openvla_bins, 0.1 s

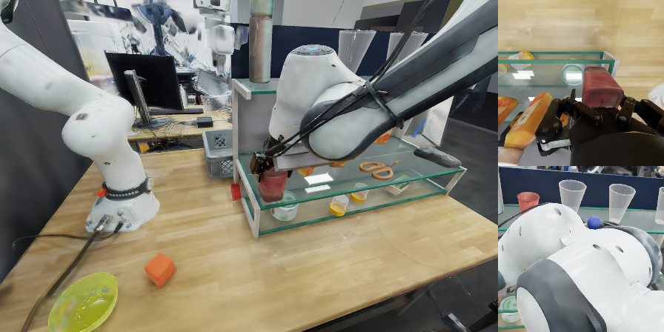R 72 36 574, -10 67 73, -96 13 -24, 89. Camera 537, 3 -84 -55

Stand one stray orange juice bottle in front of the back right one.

129 122 122 127 130 130 255
